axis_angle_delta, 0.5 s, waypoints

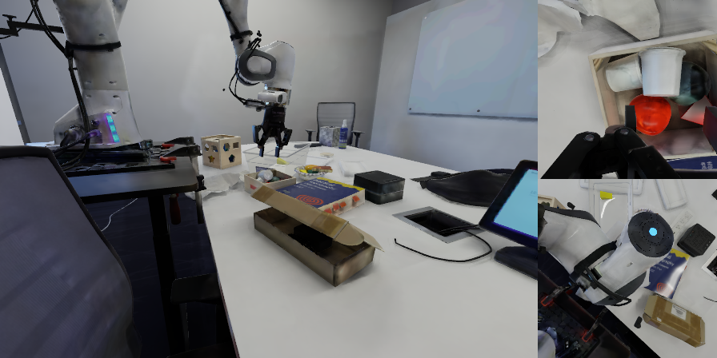R 458 -46 136, -13 3 -99, 99 1 -13, 55. Camera 143 -812 315, 36 88 -31, 93 -38 0

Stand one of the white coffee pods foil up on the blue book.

position: -0.2 0.6 -4.8; rotation: 0.09 -0.98 0.15 2.8; gripper: 5.5
